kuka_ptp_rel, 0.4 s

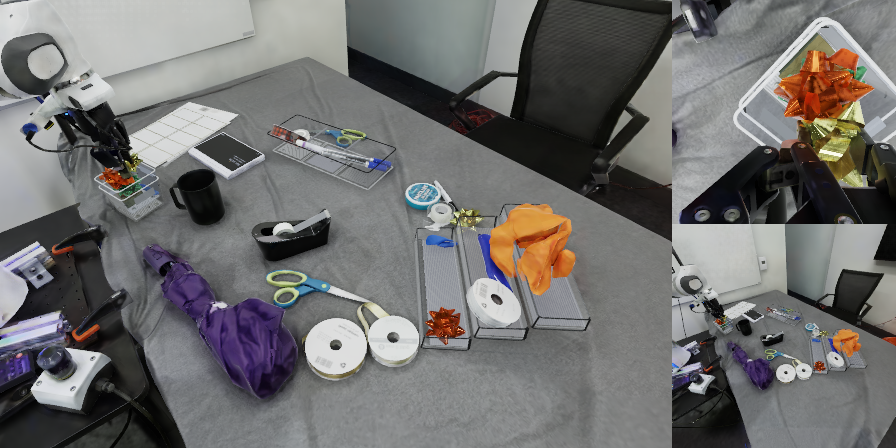R joints 15 -5 15 -165 -16 164 73, 313 182 114, 9 -5 -99, 49 87 0, 33. Camera 285 -726 614, 39 63 -68, 82 -57 -6

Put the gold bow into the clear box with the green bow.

PTP_REL {A1 0.09, A2 -0.19, A3 0.03, A4 -0.07, A5 0.21, A6 -0.10, A7 -0.09}
GRIP(0.0)
